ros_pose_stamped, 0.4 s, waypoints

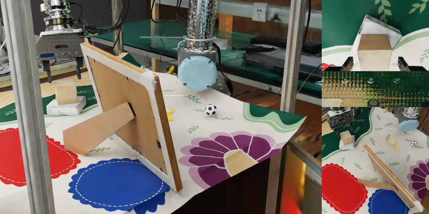R 432 -147 94, 13 28 -95, -91 42 0, 79. Camera 1105 955 477, -66 -67 -35, -71 70 0
pose: {position: {x: 0.4315, y: -0.1471, z: 0.0938}, orientation: {x: -0.532, y: 0.832, z: 0.086, w: 0.131}}
gripper: {position: 0.0791}

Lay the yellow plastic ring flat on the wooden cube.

pose: {position: {x: 0.4278, y: -0.1576, z: 0.1257}, orientation: {x: -0.532, y: 0.833, z: 0.084, w: 0.130}}
gripper: {position: 0.0799}
